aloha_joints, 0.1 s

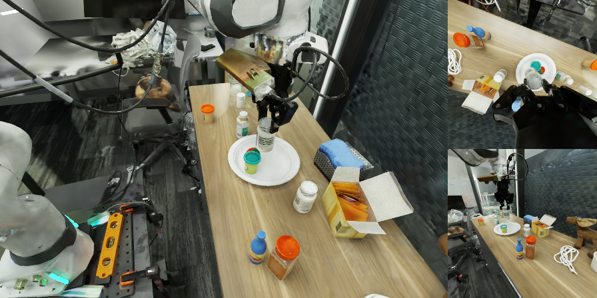R joints -2 0 6 -114 1 116 -9, 561 48 197, 3 2 -100, -23 97 1, 40. Camera 341 -361 549, 19 69 -69, 97 -26 0
[-0.030, -0.008, 0.112, -1.993, 0.012, 2.028, -0.154, 0.48]

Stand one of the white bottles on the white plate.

[-0.033, 0.132, 0.106, -1.864, -0.021, 2.007, -0.122, 0.00]
